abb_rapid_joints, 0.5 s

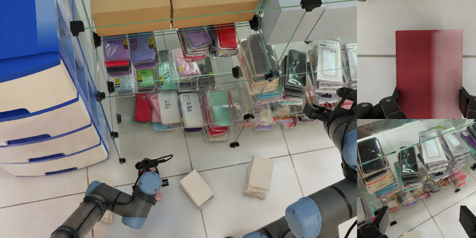R joints -75 -57 -77 -101 64 32, 316 -504 664, 60 -30 -75, -45 -90 0, 88. L joints -122 -93 -132 -36 96 -36, 309 7 67, 17 1 -99, 5 -100 0, 65. Camera -3 -5 1527, 38 -10 -92, -16 -99 4
T_ROB_R: MoveAbsJ [-75.2,-57.3,-77.3,-101.2,64.1,32.0], vmax, fine, tool0;
T_ROB_R: g_MoveTo 87.6;
T_ROB_L: MoveAbsJ [-122.4,-93.2,-132.3,-36.4,96.1,-35.7], vmax, fine, tool0;
T_ROB_L: g_MoveTo 65.0;

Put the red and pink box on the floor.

T_ROB_L: MoveAbsJ [-124.1,-97.2,-132.7,-32.2,96.1,-38.3], vmax, fine, tool0;
T_ROB_L: g_MoveTo 54.8;
